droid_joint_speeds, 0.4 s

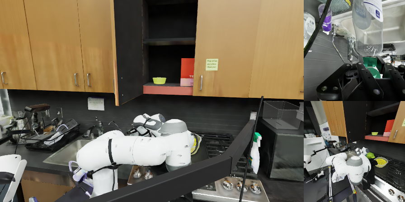R joints 93 -78 -99 -146 -41 153 -60, 472 209 344, 12 85 -51, -99 14 0, 33. Camera -487 -521 861, 85 48 -22, 49 -87 0

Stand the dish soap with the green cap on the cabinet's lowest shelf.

[-0.03, 0.02, 0.16, 0.00, 0.06, -0.09, 0.08, 1.00]
